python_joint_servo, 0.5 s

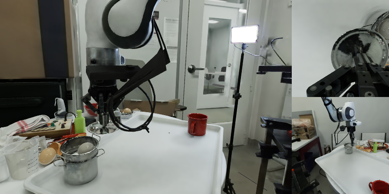R joints 0 41 6 -103 -14 146 54, 658 67 144, 4 -3 -100, 62 79 1, 3. Camera 345 485 323, 38 -90 -20, -92 -39 1
arm.servo_j([-0.004, 0.724, 0.113, -1.790, -0.241, 2.547, 0.947])
arm.gripper.move(0.003)

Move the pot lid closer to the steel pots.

arm.servo_j([-0.114, 0.702, 0.153, -1.894, -0.229, 2.601, 0.746])
arm.gripper.move(0.000)
